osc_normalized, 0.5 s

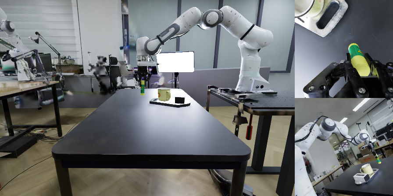R 737 -91 121, 0 0 -100, 94 35 0, 30. Camera 670 1098 289, 3 -97 -22, -100 -3 -1

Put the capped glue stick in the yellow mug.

[-0.002, 0.004, 0.003, 0.000, 0.000, 0.000, 1.00]
